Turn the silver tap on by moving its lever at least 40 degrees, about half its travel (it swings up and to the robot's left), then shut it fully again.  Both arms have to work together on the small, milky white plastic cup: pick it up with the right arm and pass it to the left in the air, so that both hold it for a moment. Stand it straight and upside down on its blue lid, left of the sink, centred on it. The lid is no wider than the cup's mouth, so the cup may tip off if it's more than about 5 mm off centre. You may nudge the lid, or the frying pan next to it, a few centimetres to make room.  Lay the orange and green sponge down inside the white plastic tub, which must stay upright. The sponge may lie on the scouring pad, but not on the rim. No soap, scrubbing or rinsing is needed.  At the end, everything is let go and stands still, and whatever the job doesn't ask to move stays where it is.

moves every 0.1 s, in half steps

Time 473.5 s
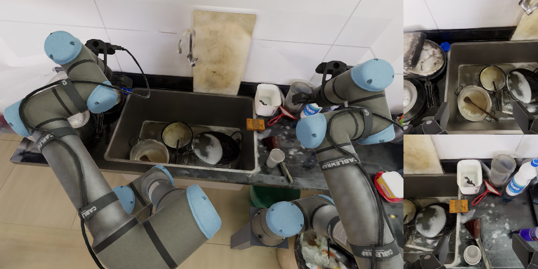C559 R601655379503588548600500494087 L423651394504587549600501490088

R500500500500500500460
R500500500500500500460
R500500500500500500460
R500500500500500500460
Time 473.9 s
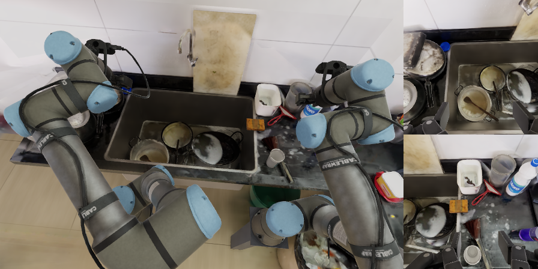C559 R601655379503588548600500494050 L423651394504587549600501490088

R500500500500500500462
R500500500500500500473
R500500500500500500488
hold
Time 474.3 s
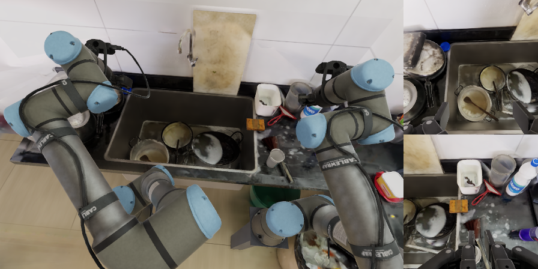C559 R601655379503588548600500494017 L423651394504587549600501490088

hold
R498498504
R495496515502500500500
R489494533506500501500
R481492552508500501500
R472492567510498503500
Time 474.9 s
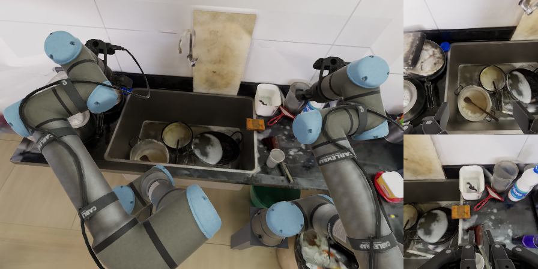C559 R599654385502586551600501494017 L423651394504587549600501490088

R466490582512498503500
R459488594516498504500
R452488607516498504500
R445490616518498504500
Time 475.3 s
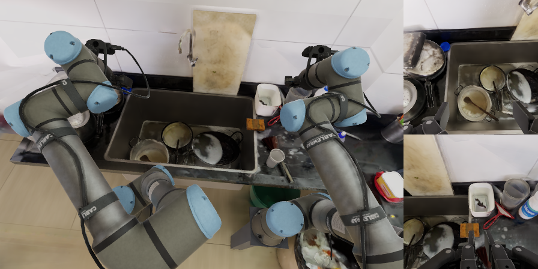C559 R591652403499580560600504496017 L423651394504587549600501490088

R438490624521498506500
R428494627523496508500
R422498630523496510500
R414502631525496510500
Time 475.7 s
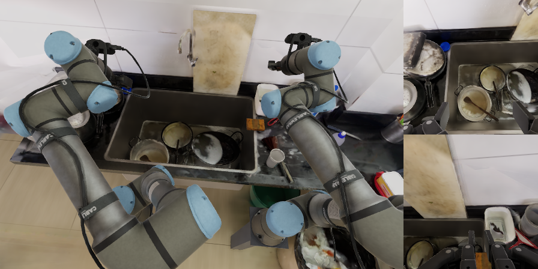C559 R578651427494571570600510499017 L423651394504587549600501490088

R408506629525498510500
R401512626525496512500
R399518620525496514500
R394524613527496513500
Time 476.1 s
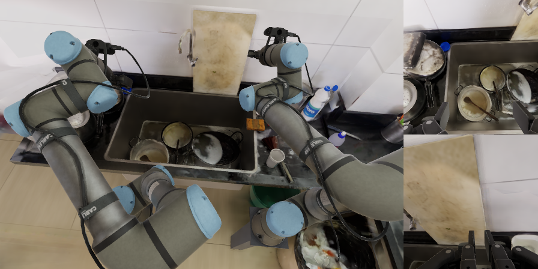C559 R560654449487557581598517504017 L423651394504587549600501490088

R391530603528496515500
R390536593526496516500
R393540582526496518500
R392546571524496518500
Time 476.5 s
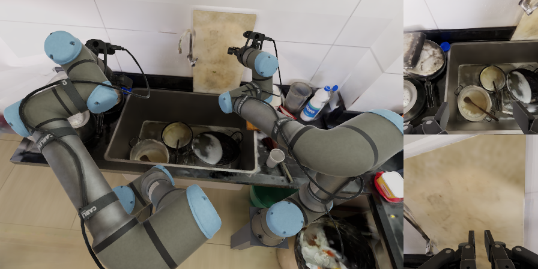C559 R540660466480541589596526510017 L423651394504587549600501490088

R397552560524494518500
R400556548524494518500
R405558535524494518500
R410560525522496520500
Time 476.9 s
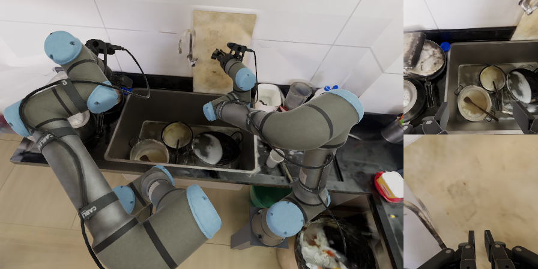C559 R522670474472524593592535518017 L423651394504587549600501490088

R419562514520496518500
R426564505520496518500
R433562496518494516500
R441562492516494519500
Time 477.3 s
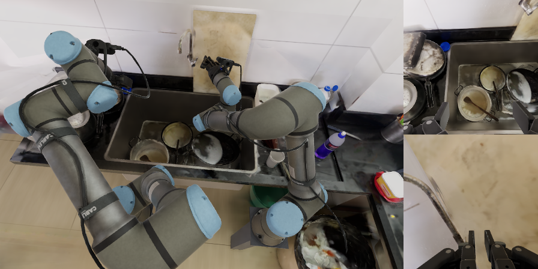C559 R509681475468509594587543526017 L423651394504587549600501490088

R451558487514494517500
R456556482513496515500
R464550481513496513500
R470544481511496513500
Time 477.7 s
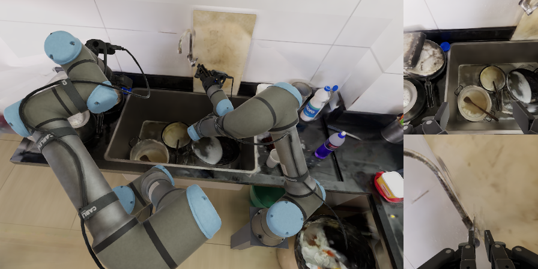C559 R501691472464498593581548532017 L423651394504587549600501490088

R478538482509496511500
R482530484505498508500
R487524487505498506500
R491514493
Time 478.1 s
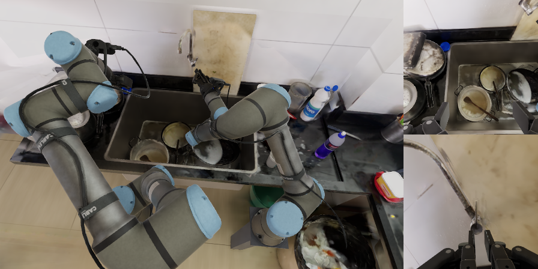C559 R498696469463492593578551535017 L423651394504587549600501490088

R496508496
hold
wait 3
R493486533
R487454592
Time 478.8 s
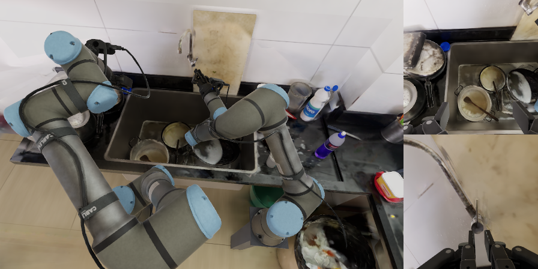C559 R497695472463492592578551536017 L423651394504587549600501490088

R487440614
R495460573
R500490520
hold
